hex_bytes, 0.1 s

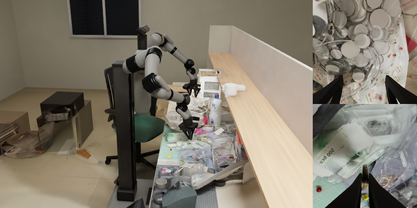R 203 774 1523, 17 99 -4, 80 -16 -57, 9. L 292 707 2141, 1 100 1, -70 0 71, 57. Base. Camera 856, 0 34 94, 100 0 0

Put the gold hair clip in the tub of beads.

8AD86981D7D08227D7FFF8008008008008008005B5800800800
